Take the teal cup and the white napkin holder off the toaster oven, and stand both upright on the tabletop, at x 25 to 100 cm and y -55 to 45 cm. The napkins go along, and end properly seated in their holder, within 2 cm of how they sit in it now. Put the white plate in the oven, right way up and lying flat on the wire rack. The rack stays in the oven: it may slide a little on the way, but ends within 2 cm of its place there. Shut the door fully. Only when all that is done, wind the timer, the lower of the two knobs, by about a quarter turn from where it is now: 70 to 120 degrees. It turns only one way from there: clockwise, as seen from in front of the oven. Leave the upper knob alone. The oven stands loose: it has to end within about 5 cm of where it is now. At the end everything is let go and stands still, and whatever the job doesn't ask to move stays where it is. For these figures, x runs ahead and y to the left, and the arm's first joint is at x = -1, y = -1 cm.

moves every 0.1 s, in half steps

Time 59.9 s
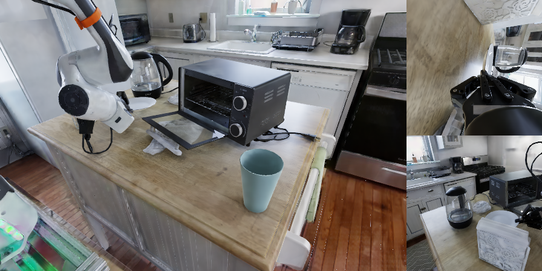C532 R428593439501550587501413550003e397453349

R542478459500512500497
R549466445502516499497
R550456436503520500497
R555448426504522499497
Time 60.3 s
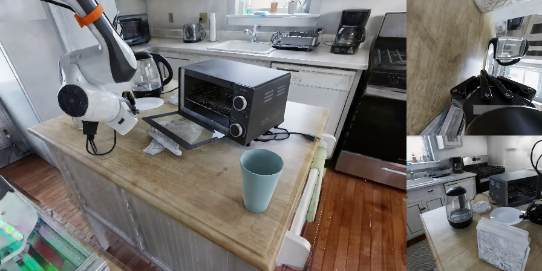C532 R436591434508550587504413549003e398452346

R540454439504518499497
R540450436504518499497
R543450434504518499497
R552448425506520501497
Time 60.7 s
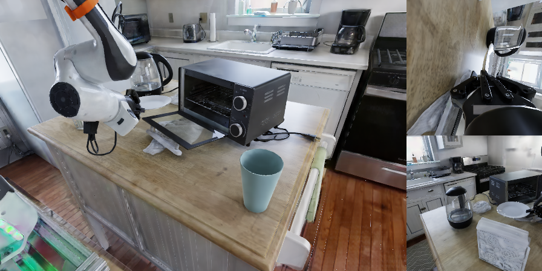C532 R444586426516548586507412548003e397450338

R540456439504516502497
R542458435504518502497
R543462434504520502497
R553462427506522501497
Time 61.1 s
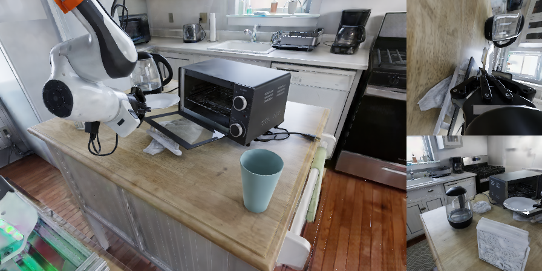C532 R451583419522547585511412546003e395449332

R538468440506518501497
R541472438506518501497
R543476434506520501497
R553480427506522501497
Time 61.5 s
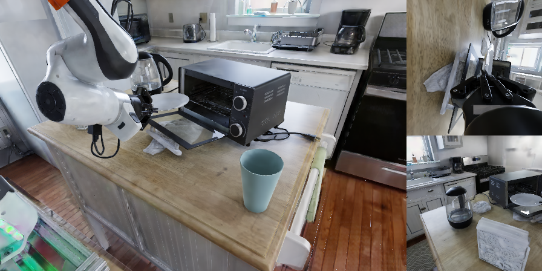C532 R461580410531546583515411543003e395448327

R541482441503518500497
R546484444504518499497
R553486447506520501497
R552488449504518499497
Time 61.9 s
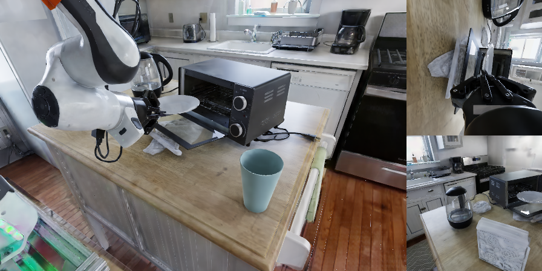C532 R469579402539545581519411541003e395448325

R564488473504516499497
R574490500504512499497
R582494531504508499497
R585504552503506500497
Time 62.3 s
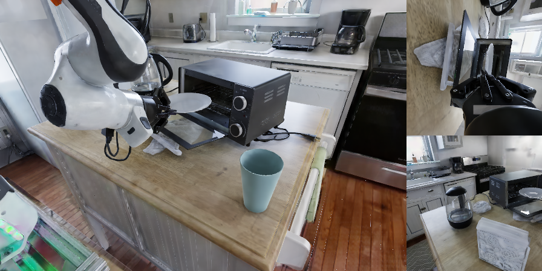C532 R478577401543543579520410538003e397449326

R567512548
R564516557
R564518564
R554512554
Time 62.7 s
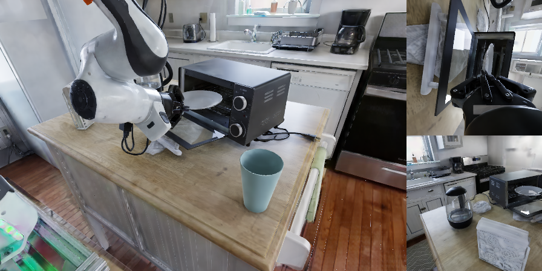C532 R486577407544543579520410538003e402450334

R561512560
R566514560
R557512550
R561512557
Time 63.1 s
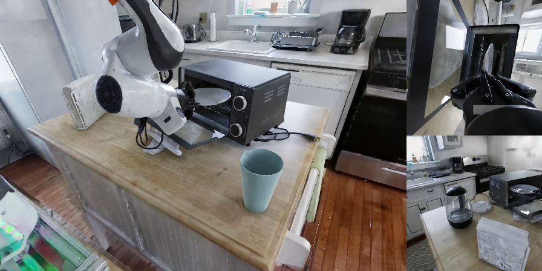C532 R495578416543543579519410538003e407454342

R565514562
R555512552
R560514555
R563516556501504504497
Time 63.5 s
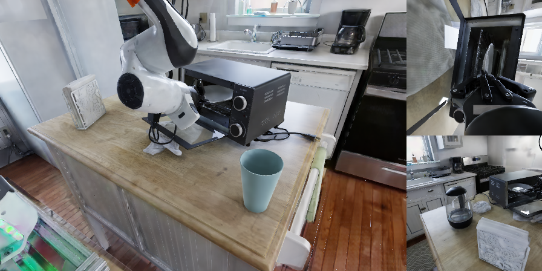C532 R502578422543542580519409538003e411457348

R559520551501504504497
R550524545498504504497
R534530530498504504497
R520534517498504504497
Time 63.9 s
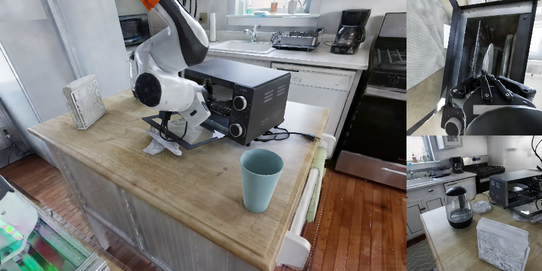C532 R509581429543542580519409538003e415461354

R511526509498506504497
R508516504501506504497
R505506504502506503514
R505500504502506503507
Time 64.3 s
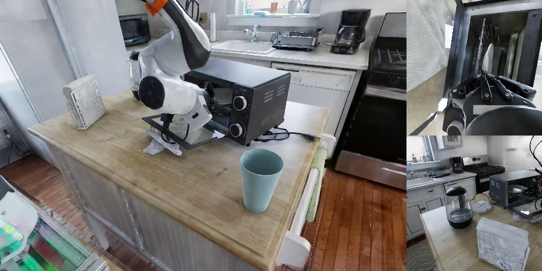C532 R510583429542543580519410539009e416463356

R505500504502506503507
R501502502502506503500
R500506500
R500506497
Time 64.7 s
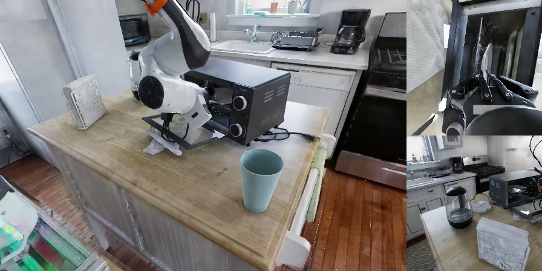C532 R510583430544542579521409537011e416463356

R502504496
R502504496
hold
hold
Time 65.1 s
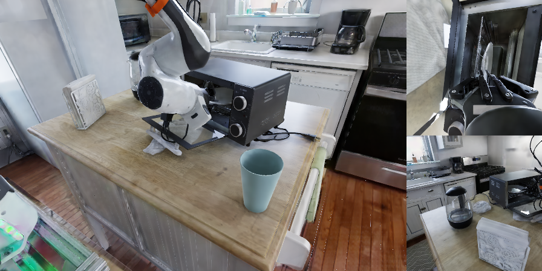C532 R511583430544543579522410537011e417463356

hold
R496498498499500498505
R494494495499500498505
R483486487
R475482479
